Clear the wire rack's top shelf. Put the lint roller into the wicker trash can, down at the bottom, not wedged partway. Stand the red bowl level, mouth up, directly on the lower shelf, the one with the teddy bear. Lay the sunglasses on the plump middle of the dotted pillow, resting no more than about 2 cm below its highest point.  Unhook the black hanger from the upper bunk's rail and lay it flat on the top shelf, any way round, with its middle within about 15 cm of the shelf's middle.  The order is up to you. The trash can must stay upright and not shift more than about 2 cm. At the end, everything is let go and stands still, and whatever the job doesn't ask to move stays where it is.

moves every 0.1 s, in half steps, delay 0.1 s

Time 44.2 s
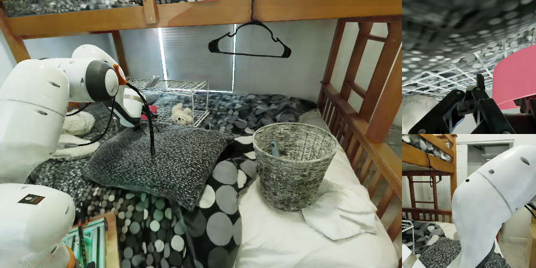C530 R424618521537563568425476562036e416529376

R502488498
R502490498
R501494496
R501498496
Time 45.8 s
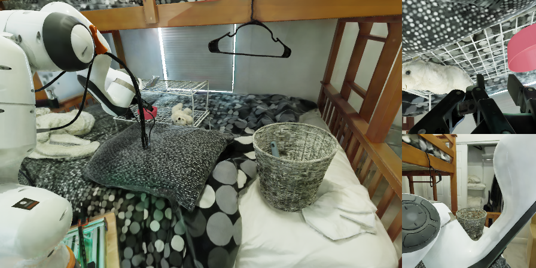C530 R427596497530573562423481561036e417504354

R519444457482478498500
R522438463480474499500
R517452472482478498500
R527436470477474497500
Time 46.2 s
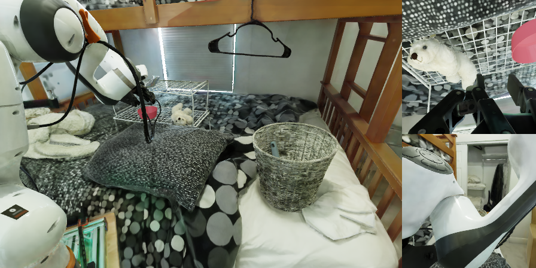C530 R432585491523577559416486552036e419499344

R521452473479482497500
R528430468475474497500
R536410467469468496500
R545390470467460496500
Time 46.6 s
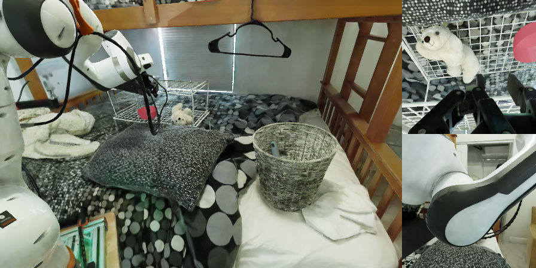C530 R437576487517582554410492542036e420496339

R547376476467456496500
R527398509481452494500
R507426539493450493500
R485470570507452495500
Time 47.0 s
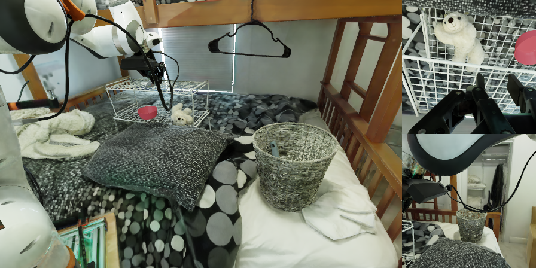C530 R445558484512587547403501522036e420494336

R471502592518454496500
R474516582516466500500
R475520590522468499500
R476514598526466499500
